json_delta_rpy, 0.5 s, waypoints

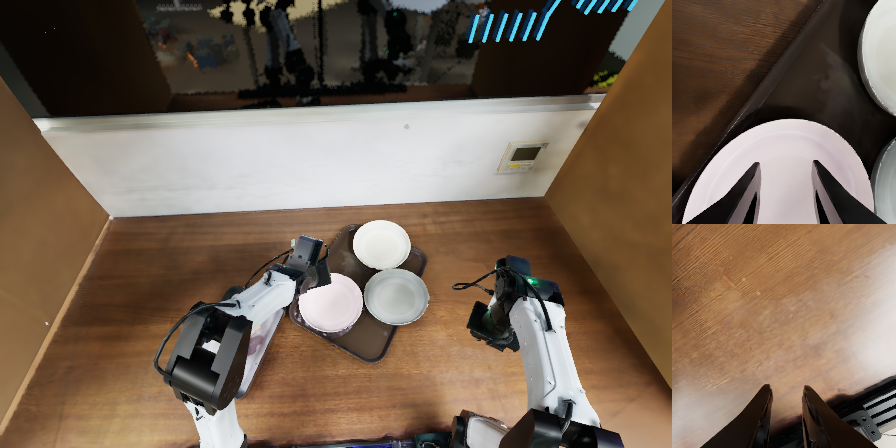R 195 -318 151, 6 -5 -100, -57 -82 1, 19. L 423 50 93, 54 -23 -81, 5 -95 30, 31. Camera -69 26 889, 65 -3 -76, -6 -100 -1

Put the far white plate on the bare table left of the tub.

{"right": {"position": {"x": 0.0, "y": 0.2, "z": -0.3}, "grip": 0.21}, "left": {"position": {"x": 84.6, "y": -112.0, "z": -32.0}, "rotation": {"roll": -5.5, "pitch": 5.6, "yaw": 13.7}, "grip": 0.32}}
